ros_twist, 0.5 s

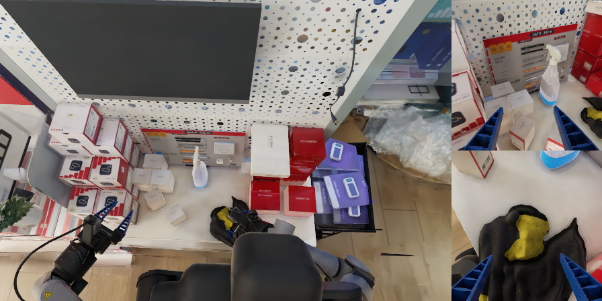R 257 26 86, 32 49 -81, 84 -54 0, 80. L 244 400 320, 87 -41 -26, -43 -90 1, 59. Camera 78 55 1200, 41 2 -91, 5 -100 0

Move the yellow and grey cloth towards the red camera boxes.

right_twist: {linear: {x: 0.007, y: 0.013, z: -0.071}, angular: {x: 0.00, y: 0.00, z: 0.00}}
right_gripper: {position: 0.081}
left_twist: {linear: {x: 0.000, y: 0.000, z: 0.000}, angular: {x: 0.00, y: 0.00, z: 0.00}}
left_gripper: {position: 0.060}
